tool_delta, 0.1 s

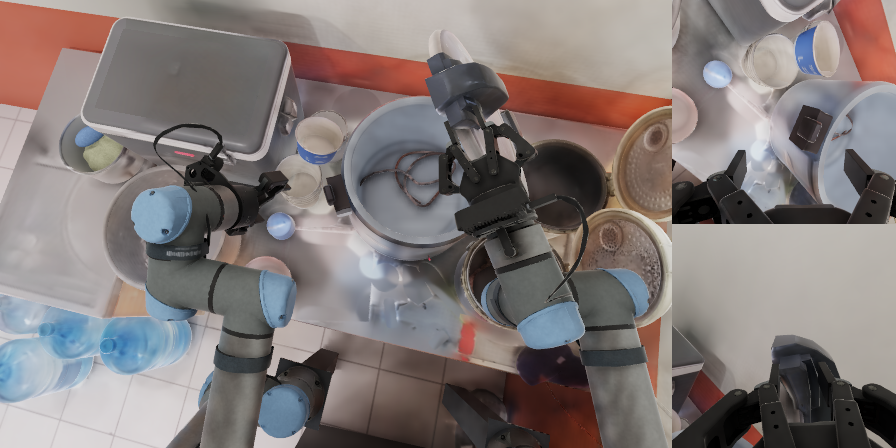R 141 543 270, -30 -1 95, 82 -52 25, 38. L -194 774 221, 29 91 31, 68 -42 60, 88. Camera 1224, -8 97 22, 100 8 0

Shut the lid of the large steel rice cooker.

R495423502499499477499 L500500500500500500500
